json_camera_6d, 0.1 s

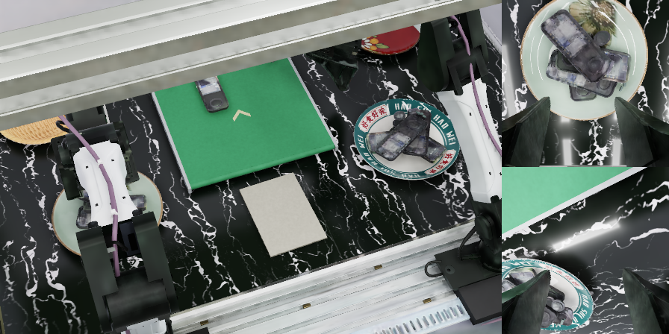R 174 -188 1529, -24 65 72, 12 -72 68, 67. L -252 27 1314, -19 8 98, 94 -27 21, 64. Camera 1198, 0 -61 -80
{"right": {"position": [0.174, -0.188, 1.529], "rotation": [-0.964, -0.248, -0.098, 0.116, -0.719, 0.685], "gripper": 0.067}, "left": {"position": [-0.252, 0.027, 1.314], "rotation": [-0.279, -0.960, 0.026, 0.941, -0.268, 0.205], "gripper": 0.064}}

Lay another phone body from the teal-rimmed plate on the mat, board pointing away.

{"right": {"position": [0.243, -0.129, 1.474], "rotation": [-0.938, 0.268, -0.221, -0.342, -0.606, 0.718], "gripper": 0.068}, "left": {"position": [-0.252, 0.027, 1.314], "rotation": [-0.279, -0.960, 0.025, 0.941, -0.268, 0.205], "gripper": 0.064}}
